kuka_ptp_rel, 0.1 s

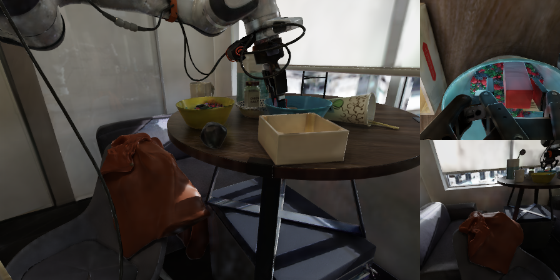R joints -7 39 -32 -66 13 113 19, 678 -395 65, 10 -21 -97, 80 60 -5, 47. Camera 67 -609 209, 75 56 -36, 58 -81 -5

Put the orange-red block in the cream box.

PTP_REL {A1 0.09, A2 -0.06, A3 -0.08, A4 -0.11, A5 -0.15, A6 0.00, A7 0.09}
GRIP(47.3)
